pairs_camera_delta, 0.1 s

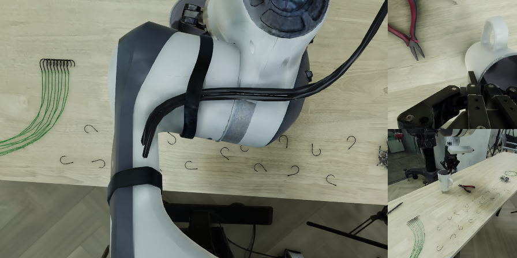R 38 -170 601, -9 -19 98, -96 -23 -14, 6. Camera 751, -2 15 -99

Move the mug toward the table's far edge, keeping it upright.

position x=-13 y=-43 z=-13 rotation rx=-1.4 ry=+0.7 rz=+0.6 grip=-6
